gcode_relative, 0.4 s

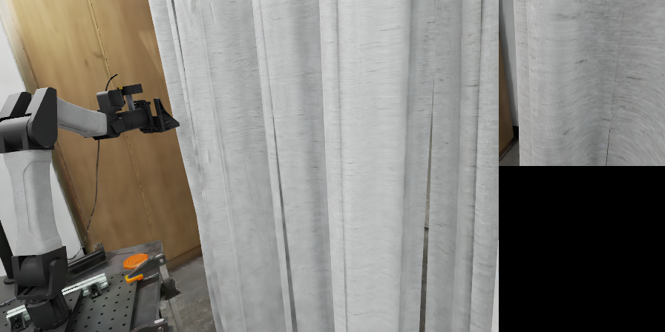R 282 498 291, 78 63 -3, 63 -78 2, 74. Camera 337 -624 469, 15 94 -31, 96 -21 -16

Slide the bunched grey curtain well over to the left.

G91 G1 X-1.5 Y-0.8 Z0.7 A0.0 B0.0 C0.0 S73.3
